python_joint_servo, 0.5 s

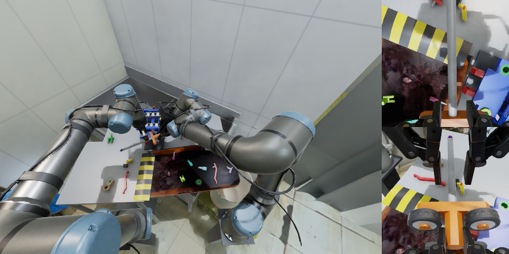R joints -51 -103 -103 -51 131 -71, 434 99 240, -28 63 -73, 91 41 0, 23. L joints -88 -77 -111 -81 86 248, 405 167 270, 2 -5 -100, 92 40 0, 33. Camera -92 -51 951, 63 -4 -77, -4 -100 2
right.servo_j([-0.892, -1.805, -1.802, -0.895, 2.281, -1.247])
right.gripper.move(0.023)
left.servo_j([-1.533, -1.351, -1.937, -1.411, 1.494, 4.336])
left.gripper.move(0.033)

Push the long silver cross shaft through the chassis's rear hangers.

right.servo_j([-0.899, -1.799, -1.801, -0.907, 2.282, -1.255])
right.gripper.move(0.000)
left.servo_j([-1.531, -1.349, -1.915, -1.435, 1.494, 4.338])
